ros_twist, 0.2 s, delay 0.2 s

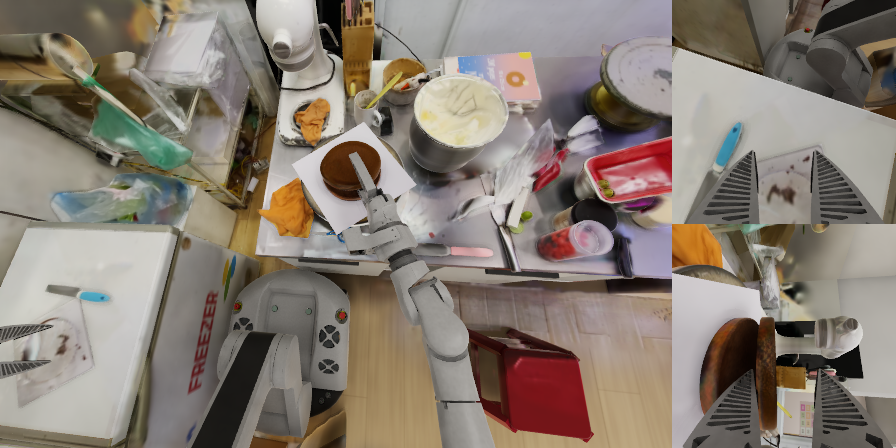R 523 -295 195, 90 41 -15, 13 6 99, 80. L 56 444 149, 8 -22 -97, -94 -34 0, 72. Camera 221 -314 731, 28 11 -95, 7 -99 -9

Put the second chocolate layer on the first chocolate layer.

right_twist: {linear: {x: -0.084, y: -0.036, z: -0.001}, angular: {x: 0.00, y: 0.00, z: 0.00}}
right_gripper: {position: 0.089}
left_twist: {linear: {x: 0.000, y: 0.000, z: 0.000}, angular: {x: 0.00, y: 0.00, z: 0.00}}
left_gripper: {position: 0.072}
